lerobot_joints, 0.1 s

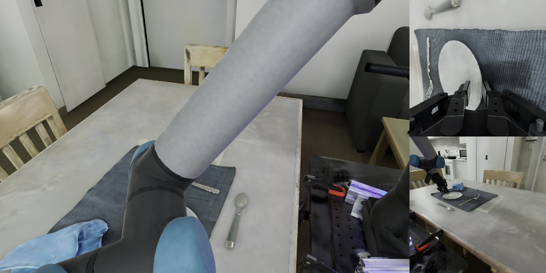R joints -155 -54 106 -121 -130 -150, 484 197 28, 3 -69 -72, -2 72 -69, 20. Camera 298 462 507, 24 -79 -56, -96 -29 0
{"j1.pos": -155.2, "j2.pos": -54.0, "j3.pos": 105.6, "j4.pos": -121.3, "j5.pos": -129.8, "j6.pos": -149.8, "grip.pos": 24}

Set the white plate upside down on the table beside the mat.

{"j1.pos": -155.5, "j2.pos": -54.1, "j3.pos": 105.6, "j4.pos": -121.2, "j5.pos": -130.0, "j6.pos": -150.0, "grip.pos": 18}
